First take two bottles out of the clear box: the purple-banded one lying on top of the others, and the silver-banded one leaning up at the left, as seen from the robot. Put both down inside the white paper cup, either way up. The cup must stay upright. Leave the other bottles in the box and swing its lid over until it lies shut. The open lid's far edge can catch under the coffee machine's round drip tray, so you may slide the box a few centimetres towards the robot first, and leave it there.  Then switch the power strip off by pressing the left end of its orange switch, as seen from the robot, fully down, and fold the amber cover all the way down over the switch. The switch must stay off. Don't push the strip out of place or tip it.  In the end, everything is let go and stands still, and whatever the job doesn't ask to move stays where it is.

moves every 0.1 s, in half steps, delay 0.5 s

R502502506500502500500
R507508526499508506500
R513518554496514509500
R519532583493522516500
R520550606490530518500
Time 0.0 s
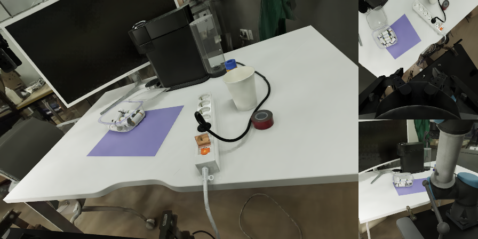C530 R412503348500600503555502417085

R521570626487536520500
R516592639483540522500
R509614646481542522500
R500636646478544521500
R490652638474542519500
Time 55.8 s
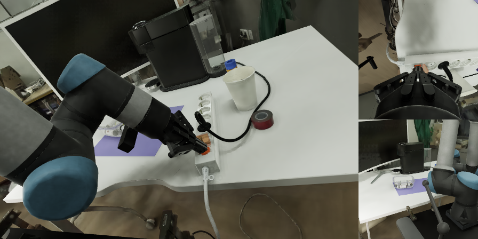C530 R482579340547588508510486599001

R494474499
R484452508484500501499
R473438517469500503499
R480452517473500503499
R493478507490500499499
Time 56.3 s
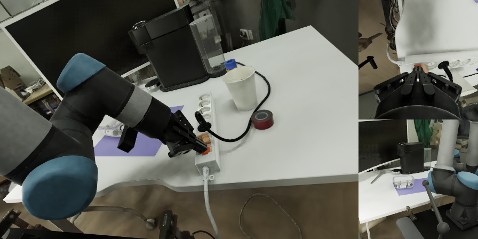C530 R482579340547588508510486599001

hold
hold
hold
hold
R500500512
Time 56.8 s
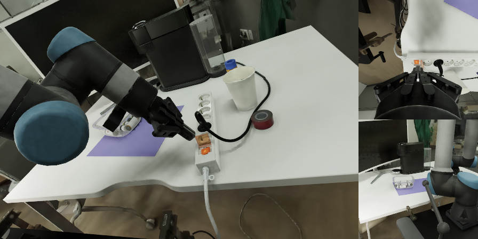C530 R478570342545589495510500600001

R501502523499500503499
R501504532
R501504532
R501504532
R504510528
R509518525
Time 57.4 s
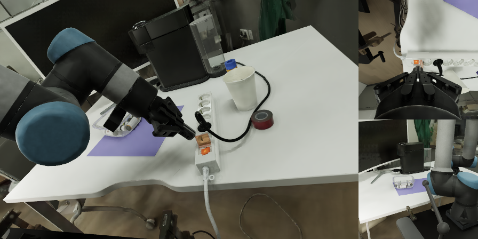C530 R478569343546589495510500600001

R509518518
R510518508
R512520500
R509516487
R503508479
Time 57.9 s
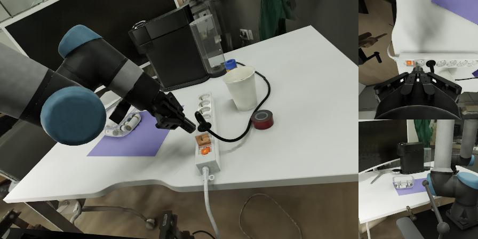C530 R479571350545589495510500600001

R498502475
R501502478
R500500481
R500498481
R500498486
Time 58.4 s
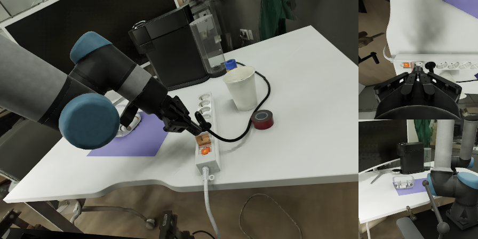C530 R481575351545589495510500600001

R500500488
R500500488
R499500487
R500498488
R501498490
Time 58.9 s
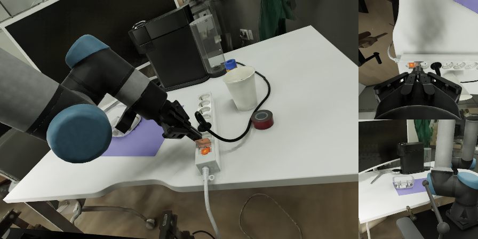C530 R481575346545589495510501599001

R500498493
R500500493
R500502493
R500502493
R500502493
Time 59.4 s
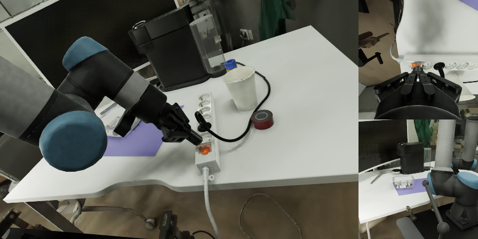C530 R480575344545589495510501600001

R501502494
R501502494
R501504494
R500504496
R500504496
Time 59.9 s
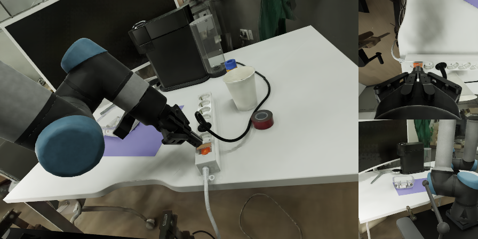C530 R480576342545589495510500600001

R500504496
R498506494
R498506494
R498506494
R500506496
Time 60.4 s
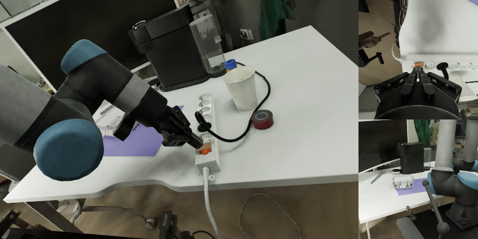C530 R481576341545589495510500599001

R501504497
R499504498
hold
hold
hold
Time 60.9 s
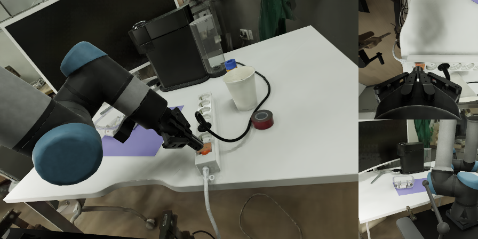C530 R480577340545589495510500600001

hold
R500502500
R500504500
hold
hold
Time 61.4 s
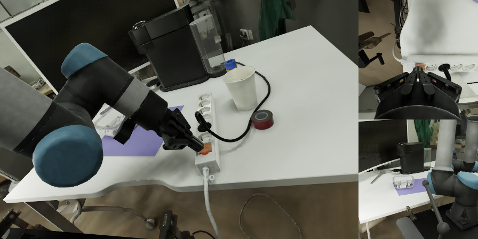C530 R480577340545589495510500599001

R500502500
hold
R500504500
hold
R500504500
hold
R500500500
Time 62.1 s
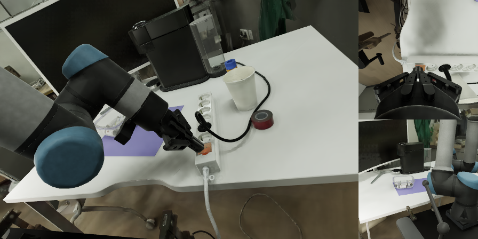C530 R480578340545589495510500599001

hold
hold
hold
R498486501
R496474500
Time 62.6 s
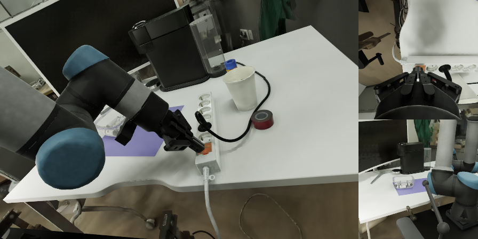C530 R481578340545589495510500599001

R478440499
R460416500
R468432501
R487470501
hold
hold
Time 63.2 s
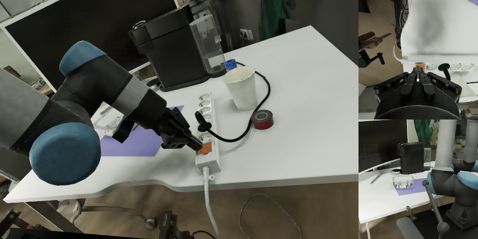C530 R480575340545589495510501599001

hold
R487476501502500499540
R473454503502500499540
R458430505500500500540
R454422505499500498540
R455422507499500498540
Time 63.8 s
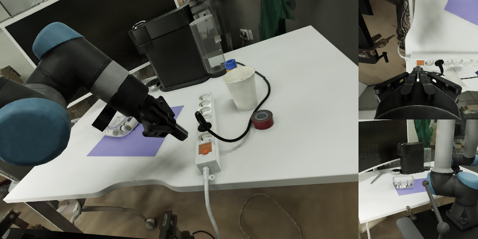C530 R475566340545589495510500600001

R461430506502500499540
R477460505500500500536
R492482503502500499524
R501498502500500500512
hold
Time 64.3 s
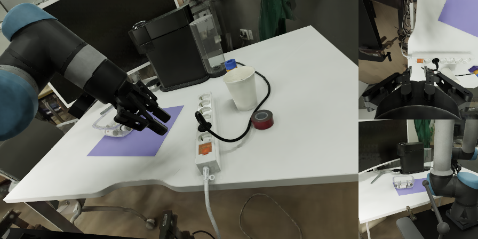C530 R468554341545589495510501599043

hold
hold
hold
hold
hold
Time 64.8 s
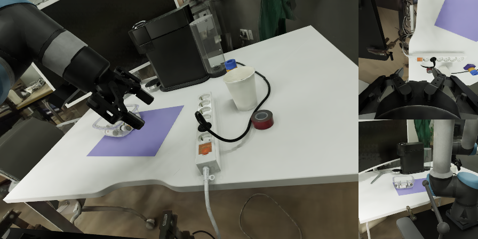C530 R464547341545589495510500599085

hold
hold
hold
hold
hold
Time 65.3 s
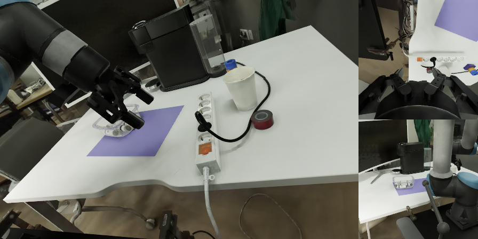C530 R464547341545589495510500599085

hold
hold
hold
hold
hold
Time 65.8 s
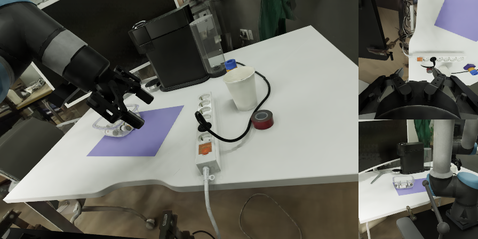C530 R464547341545589495510500599085

done
